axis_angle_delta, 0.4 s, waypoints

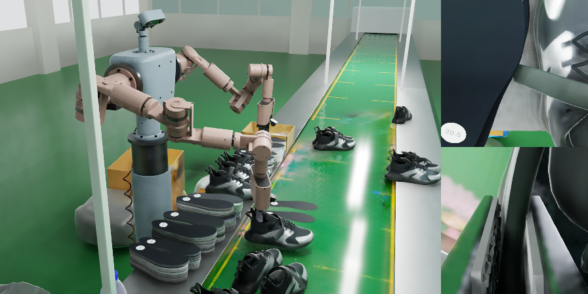R 573 -248 82, -5 15 -99, 43 -89 -16, 9. L 429 337 180, -5 0 -100, 0 -100 0, 81. Camera 948 -1676 890, -32 88 -34, 94 34 0

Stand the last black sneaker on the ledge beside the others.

right position: -0.6 8.5 2.0; rotation: 0.04 -0.04 -1.00 4.4; gripper: 0.0
left position: 0.0 0.0 0.0; gripper: 8.2
